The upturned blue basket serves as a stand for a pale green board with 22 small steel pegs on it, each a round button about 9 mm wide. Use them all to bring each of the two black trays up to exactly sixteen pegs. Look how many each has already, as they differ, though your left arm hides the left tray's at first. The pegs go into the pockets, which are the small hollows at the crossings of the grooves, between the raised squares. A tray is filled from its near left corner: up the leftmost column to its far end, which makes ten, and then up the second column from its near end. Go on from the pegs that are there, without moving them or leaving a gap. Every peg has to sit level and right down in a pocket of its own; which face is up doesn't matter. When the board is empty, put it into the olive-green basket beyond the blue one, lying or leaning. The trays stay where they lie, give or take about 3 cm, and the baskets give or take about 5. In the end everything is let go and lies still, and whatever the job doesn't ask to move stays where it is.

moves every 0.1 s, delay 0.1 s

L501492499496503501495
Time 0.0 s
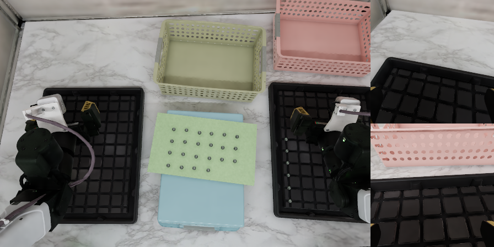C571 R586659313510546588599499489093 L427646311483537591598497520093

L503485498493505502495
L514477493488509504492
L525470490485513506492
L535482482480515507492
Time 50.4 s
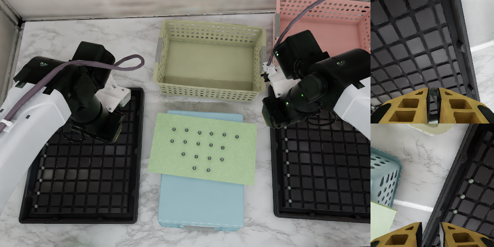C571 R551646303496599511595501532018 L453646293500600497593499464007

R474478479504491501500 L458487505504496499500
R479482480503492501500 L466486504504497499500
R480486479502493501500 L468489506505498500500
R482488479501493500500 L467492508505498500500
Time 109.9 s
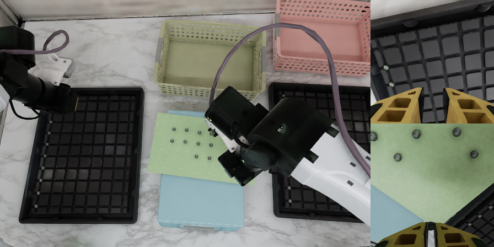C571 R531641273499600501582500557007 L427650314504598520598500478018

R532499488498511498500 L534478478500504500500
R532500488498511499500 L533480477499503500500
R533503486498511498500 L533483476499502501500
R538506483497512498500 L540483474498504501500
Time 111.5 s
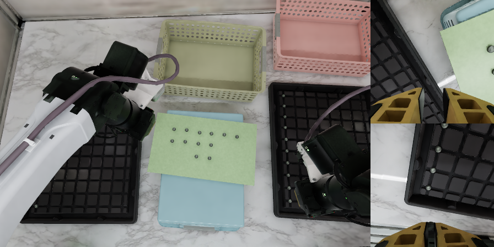C571 R566650257500600499598500518007 L476643298512598516586497450018

R513526496500510500500 L527495488502502502500
R509522501501510501500 L521500492502501502500
R506519504502509501500 L516505496502501503500
R505519503501509500500 L515508496502501503500
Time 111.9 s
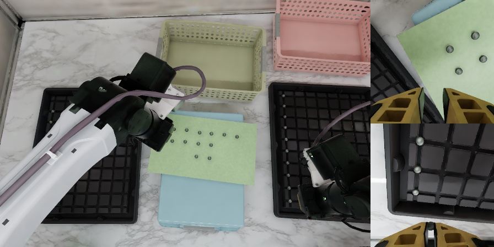C571 R570658256501600499600500508007 L485643293514598515583497444018

R505517502501508500500 L514508497502501503500
R504514502501508500500 L511506500503500502500
R505513501500507500500 L509506501503500502500
R504509501500505500500 L505505502503499502500
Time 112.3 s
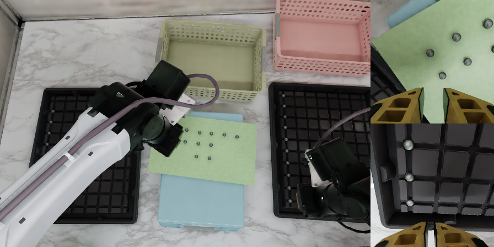C571 R570662256500600500600500502007 L489645291514598513581497441018

R504509501499505500500 L504507501503499502500
R504509500499504500500 L503508501503499502500
R504511499498505499500 L503511500503500503500
R504512498498505499500 L504511499502500503500
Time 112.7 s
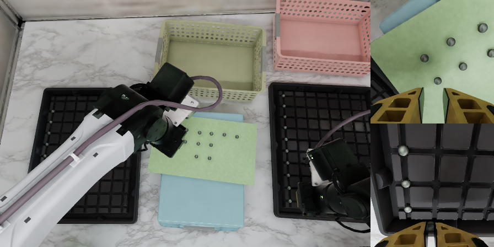C571 R571664256500600501600500499007 L491647291514598514580497440018

R504510499498504499500 L502509500502500503500
R504508498498503499500 L501507501502499503500
R504506498497502499500 L499505501503499502500
R504506497497502499500 L499505501503499502500
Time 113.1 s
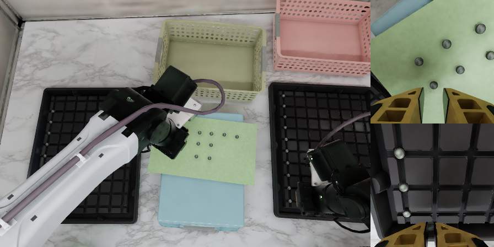C571 R571664257499600502600501496007 L492648291514598514579497439018

R504506497497502499500 L499504500502499503500
R504506497497501499500 L499502501503499502500
R503505497497501499500 L499501501502499502500
R502504498
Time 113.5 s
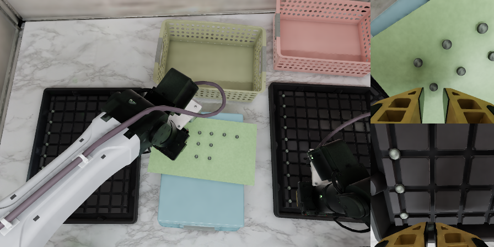C571 R572666256500600500600500495007 L491649291513598515579499439018

R500502499
hold
hold
hold
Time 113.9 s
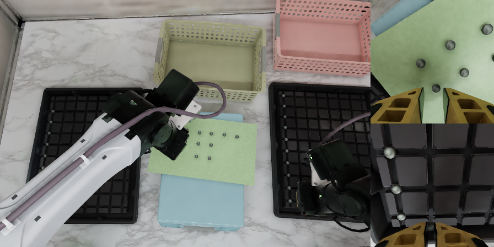C571 R572666256500600500600500495007 L491649291512598516580500440018

hold
R500502499 L501501499
R500503499 L501503499
R500504499 L501504499
R500504500 L501504499
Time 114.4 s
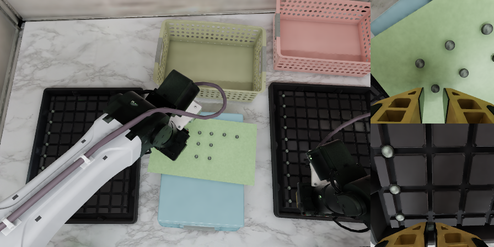C571 R572667256500600499600500495007 L491650291512598516580500440018

R499504500 L501504499
R499504500 L502504500
R499503500 L501504500
R499503500 L501503501
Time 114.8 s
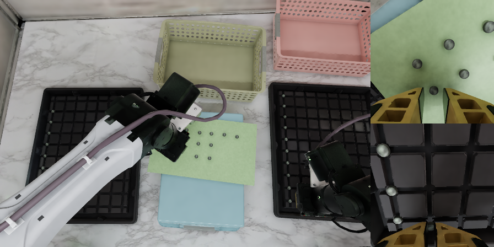C571 R572668255500600499600499495007 L491651291512598516580500440018

L501502500
L501501501
L501501500
L500501500
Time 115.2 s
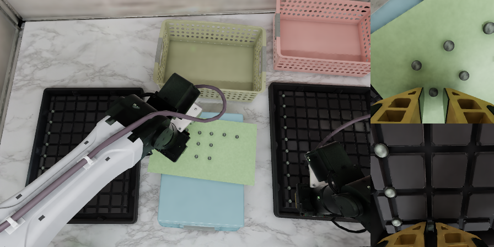C571 R572669256500600499600500495007 L491651291512598516580500440018

hold
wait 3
R500500500500500500514 L500502500
R500500500500500500510 L500503500
R500500500500500500506 L500503500
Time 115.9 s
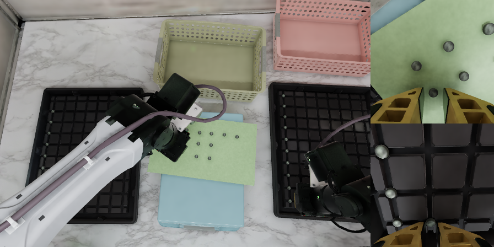C571 R572669256500600500600500494019 L492651291512598516580500440018

L500502500
L500502500
L500502500
L500502500
L500502500
L500502500
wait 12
L500501500500500500495
L500501500500500500495
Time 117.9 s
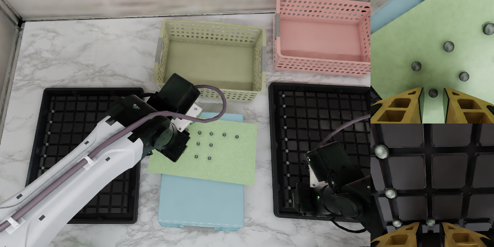C571 R572669256500600500600500494018 L492651291512598516580500440016

L499501500500500500493
L499502499500500501494
L498501498499500501495
L497501498499500501495
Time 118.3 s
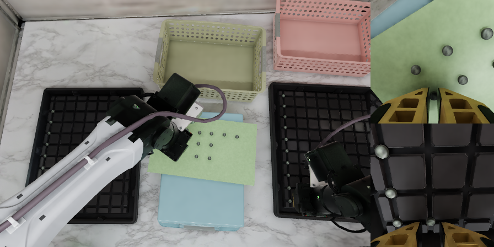C571 R572669256500600500600500494018 L492651291513598517580500440007

L497501498499500501495
L497502497499500501495
L497501497499500501506
L497501497
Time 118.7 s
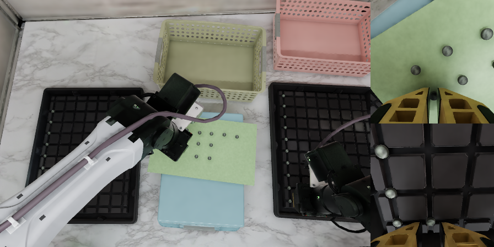C571 R572669256500600500600500494018 L492651291513598517580500440007

L497501497
L497501497
L497501497
L497501497
L497501497
L497501497
L497501497
L497501497
L497501497
L497501497
L497501497
R500491500500497500500 L497497497
R500482501500495500500 L497492497
R497466503500491500500 L488479501499497501500
R494452506501488500500 L479465505499495501500
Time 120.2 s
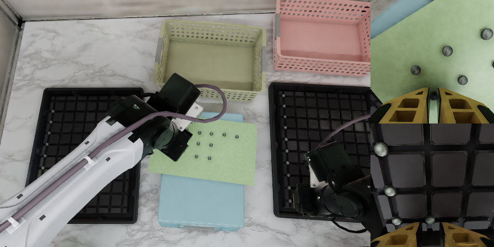C571 R572666256501600499600499496018 L492651291513598517580500440007

R492450508501487500500 L468463511499493501500
R492457504499487500500 L460464517501491500500
R493464500497488499500 L455469515501492500500
R496474497496490498500 L465472507501496500500
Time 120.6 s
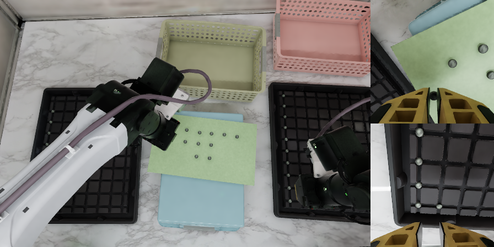C571 R568653261499600503600501505018 L482648297510598516586500449007

R492478501497490498500 L467471508502497499500
R490478504497490498500 L465470510503497498500
R486475510498489499500 L460470513503495498500
R489479509499491499500 L467470510503496498500
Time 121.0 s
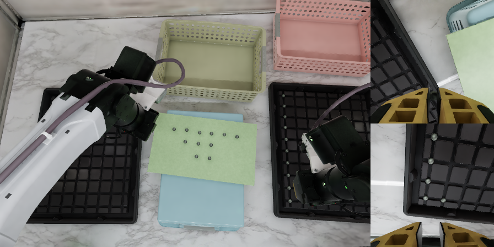C571 R564648263500600500599500513018 L470648301507599515589501455007

R488482509499491499500 L469470510504497498500
R486484510498490499500 L469471512504497497500
R482483514499489499500 L464473514504496497500
R486485512499491499500 L469473512504496497500
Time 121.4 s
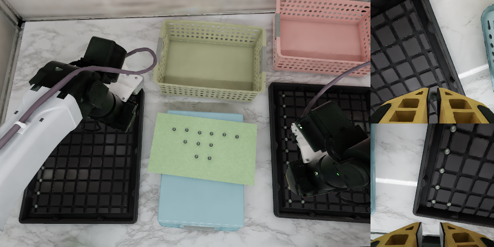C571 R559644268500600500598500520018 L458647306505599517592502462007

R486487512499491499500 L471477512503497497500
R485488513499490499500 L472481513503497497500
R481488517499489499500 L468484516502496497500
R485490513500491499500 L473486513502497497500
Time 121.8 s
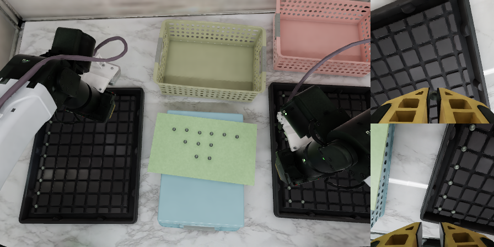C571 R554642273500600500596500527018 L446647310503598518595503469007

R485491513500491499500 L473487514502497497500
R484492514499490499500 L473487516503497497500
R480492519500489499500 L469489520504496496500
R485494515500490499500 L474488517504497497500
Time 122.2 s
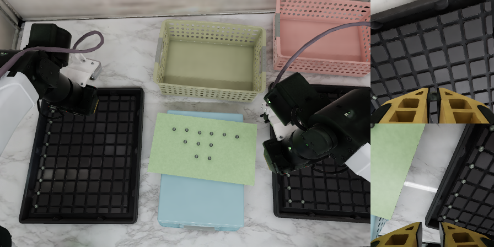C571 R548641279500600500594500533018 L435650313502599516597502475007

R486496513499490499500 L474490517504497497500
R485496515499490499500 L474490521505497497500
R480496520500489499500 L470493526506496497500
R484497515500490499500 L475491523506496497500
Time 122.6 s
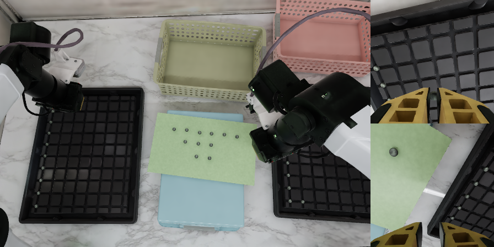C571 R542642285500600500592500539018 L425654316501599514598502482007

R485499513499490499500 L475493523507496497500
R485501514499490499500 L475495524507496497500
R483503517500490499500 L473498526507496498500
R485503513500490499500 L476496524507496498500
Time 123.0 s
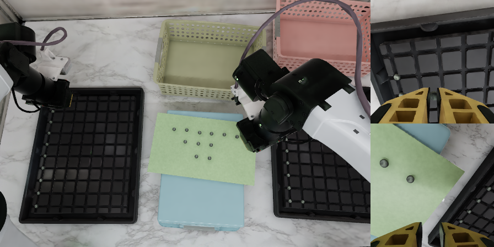C571 R537643290500600500589500545018 L416660320500599514599501489007

R488504510500490499500 L480496520507496498500
R489504509500490499500 L485494519508496498500
R489505508501491500500 L487493519508497498500
R490505507501492500500 L488493517507496498500
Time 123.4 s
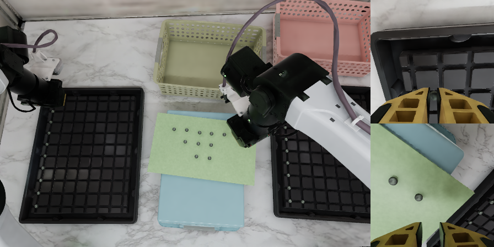C571 R534646292501600498586500551018 L410665322499599514600502493007

R490503507502492500500 L490493515506497498500
R491502508502493500500 L492490515506497498500
R492501508502494501500 L495487514506498498500
R493500508502495501500 L496486513506497498500
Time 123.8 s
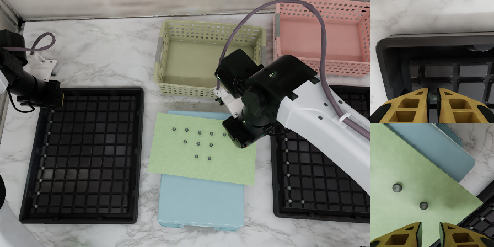C571 R533648292501600497584500554018 L407668323499599514600501495007

R493500507502495501500 L496486513507497498500
R493502506502494501500 L495488512506496498500
R492503505502494501500 L495491511506496498500
R493502505502495501500 L497491508505496498500
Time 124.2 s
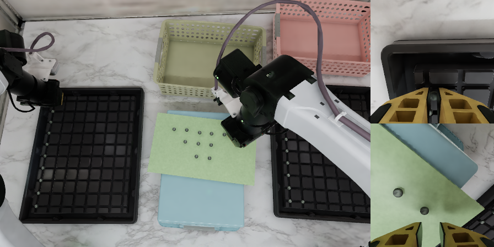C571 R532649293501600498583500556018 L406669325499599516600502497007

R495502503501496500500 L498490507504497498500
R496502503501496500500 L499490506503497498500
R497502502501496500500 L499490504503498498500
R497502502501496500500 L499489504503498498500
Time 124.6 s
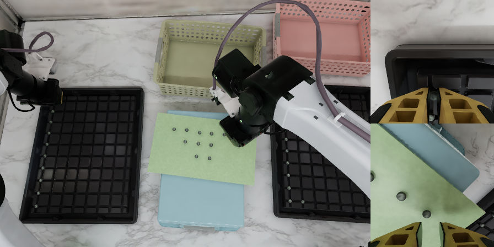C571 R531649293500600499583500556018 L406669325498598517600502498007

R497502502500496499500 L499490504503498498500
R498502501 L500490504503498498500
L500490504503499498500
R499498502 L501490504
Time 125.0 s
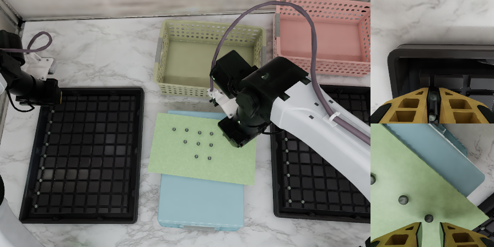C571 R531650293501600498581500559018 L406669325499598518600501500007

R500495502 L501490504
R500496502 L500490504
R500497501 L500491504
R501498499 L499491503
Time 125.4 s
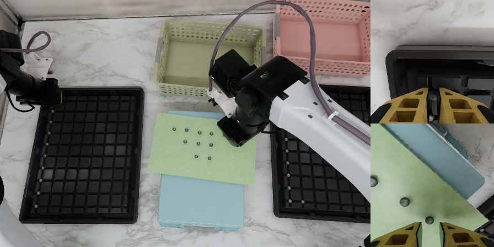C571 R530650294500600499580501559018 L406668326500598519600500500007

R501499499 L499493502
R501499498 L500494501
R501499498 L500494500
R501499498 L500495500
R501499499 L500495500
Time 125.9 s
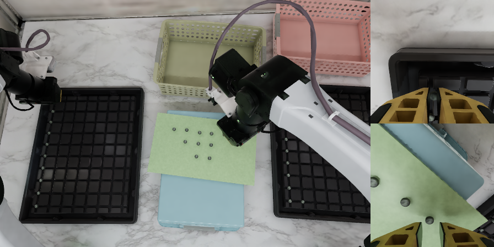C571 R530649294500600499580501559018 L406668326500598519600500500007

L500496500
L500498499
hold
hold
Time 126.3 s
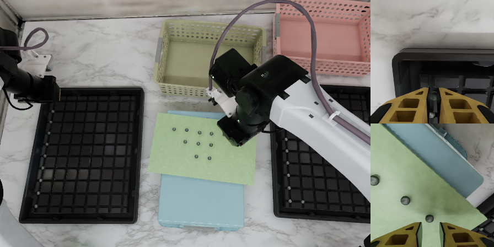C571 R530649294500600499580501559018 L406666327500598521600500500007

hold
R500503500 L500502499
R500504499 L499503499
R500506499 L499504499
R500508499 L499505498
R500509499 L499506498
R500510499 L498506497
R500511499 L498507497
R499511500 L498508497
R499510500 L499507497
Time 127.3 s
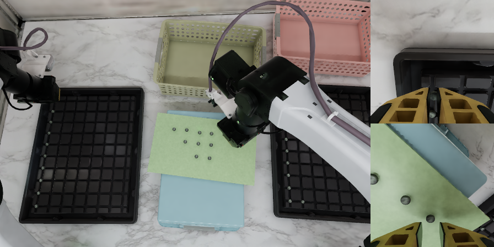C571 R530650293501600498580501560018 L405666327500598521600500500007

R499508501 L500508497
R500508501 L500507498
R500507501 L500508497
R500507501 L500507498
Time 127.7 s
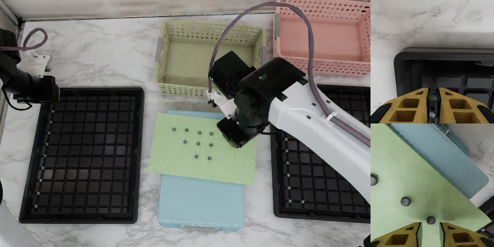C571 R530651293501600498580501560018 L405667326500598520600500500007

R500506501 L500506498
R500503501 L499503500
L499502501
hold
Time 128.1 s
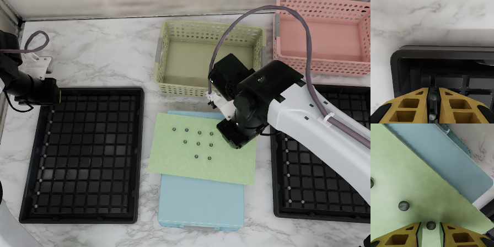C571 R530652293501600498580500560018 L405668326500598520600500500007

hold
hold
hold
R501501499500501500495 L500501500499500500514
R501501499500501500495 L500501500499500500511
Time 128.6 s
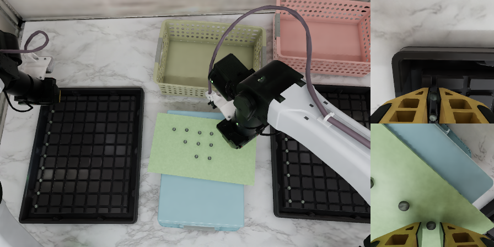C571 R530652293501600499580500560016 L405668326500598520600500500011

R500501499500501500493 L500501500499500500506
R500501499500500500494
R500501499500500500495
R500501499499500500495
